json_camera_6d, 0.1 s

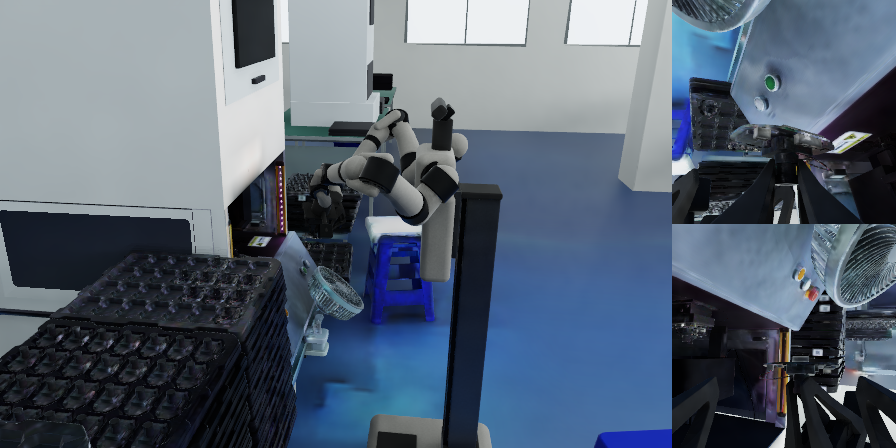R -57 5 1956, -40 75 -52, 89 19 -41, 88. L -72 18 1896, -25 67 69, -95 -3 -32, 13. Camera 782, 0 -94 -34
{"right": {"position": [-0.057, 0.005, 1.956], "rotation": [0.214, 0.629, 0.748, 0.890, 0.190, -0.415], "gripper": 0.088}, "left": {"position": [-0.072, 0.018, 1.896], "rotation": [0.194, 0.740, -0.644, -0.947, -0.029, -0.319], "gripper": 0.013}}

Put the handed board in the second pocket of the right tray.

{"right": {"position": [-0.058, 0.003, 1.949], "rotation": [0.206, 0.634, 0.746, 0.896, 0.184, -0.404], "gripper": 0.090}, "left": {"position": [-0.072, 0.017, 1.905], "rotation": [0.170, 0.736, -0.655, -0.954, -0.044, -0.296], "gripper": 0.000}}
